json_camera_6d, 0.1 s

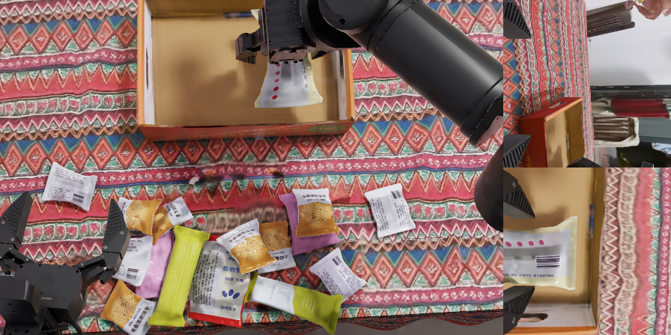R 47 -173 1040, -2 5 100, 100 -9 3, 84. L -237 28 921, 7 -86 50, 100 9 0, 108. Camera 1016, 0 -26 -97
{"right": {"position": [0.047, -0.173, 1.040], "rotation": [-0.088, -0.995, 0.043, 0.996, -0.087, 0.027], "gripper": 0.084}, "left": {"position": [-0.237, 0.028, 0.921], "rotation": [0.045, -0.497, -0.866, 0.996, 0.086, 0.003], "gripper": 0.108}}

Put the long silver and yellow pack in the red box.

{"right": {"position": [0.047, -0.167, 1.054], "rotation": [-0.089, -0.995, 0.048, 0.996, -0.088, 0.025], "gripper": 0.079}, "left": {"position": [-0.237, 0.028, 0.921], "rotation": [0.045, -0.497, -0.866, 0.996, 0.086, 0.003], "gripper": 0.108}}
